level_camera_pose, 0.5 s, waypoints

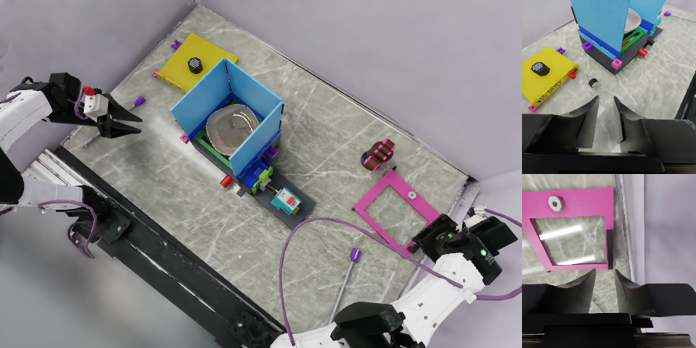R 439 796 10, 26 94 24, 66 0 -75, 39. L -353 747 337, 95 31 3, 3 0 -100, 30. Camera 883, 0 97 25, 100 0 0
R610699252526594524566500425039 L412687334595531503503500400030

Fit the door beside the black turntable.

R614701252527593524568499427040 L412687334595531503503501400030
